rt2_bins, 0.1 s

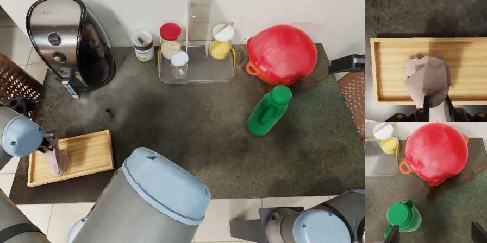R 371 -357 414, 47 1 -88, 0 -100 -1, 87. L 274 505 152, 0 0 -100, 20 -98 0, 22. Camera 32 65 847, 43 -2 -90, -3 -100 1

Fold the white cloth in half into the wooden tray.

0 128 128 128 128 128 128 1 129 119 126 128 128 128 255
